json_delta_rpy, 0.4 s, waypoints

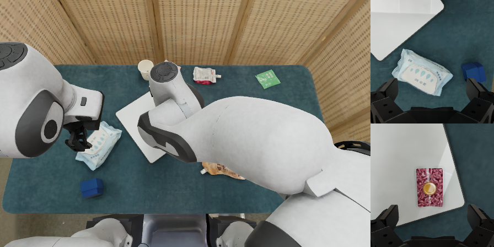R 435 27 131, 1 -1 -100, 36 -93 2, 85. L 328 255 296, -1 1 -100, -100 -2 1, 85. Camera 137 -18 867, 36 -1 -93, 2 -100 2

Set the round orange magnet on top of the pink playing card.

{"right": {"position": {"x": -1.0, "y": 4.5, "z": -2.1}, "rotation": {"roll": 1.1, "pitch": 1.2, "yaw": 0.5}}}
